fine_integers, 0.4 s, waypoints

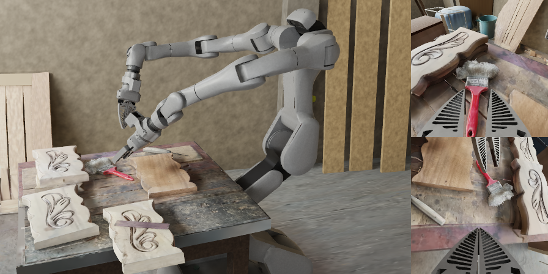R 638 -362 124, 29 34 -89, 95 0 31, 0. L 700 -130 71, 47 -54 -70, -78 -62 -5, 51. Camera 1000 1686 821, -32 -88 -34, -94 34 0
63789,-36206,12393,-20884,-22057,-7205,0,70004,-13005,7078,23749,-11742,10334,5051

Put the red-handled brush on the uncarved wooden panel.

63788,-36208,12390,-20890,-22048,-7215,0,71096,-12178,6404,23682,-11825,10309,5126
